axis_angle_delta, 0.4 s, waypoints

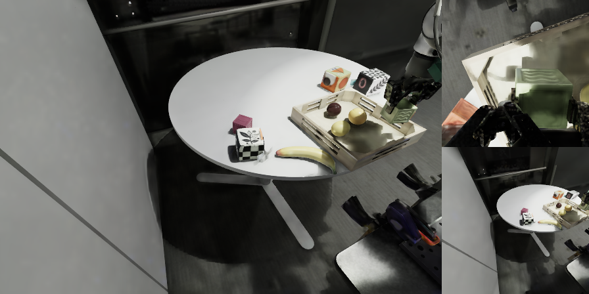R 412 -141 124, 0 0 -100, 37 93 0, 50. Camera 141 525 527, 66 -25 -71, -41 -91 -7

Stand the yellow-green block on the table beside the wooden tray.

position: 9.3 7.9 -0.4; rotation: -0.14 0.00 0.99 9.7; gripper: 1.1
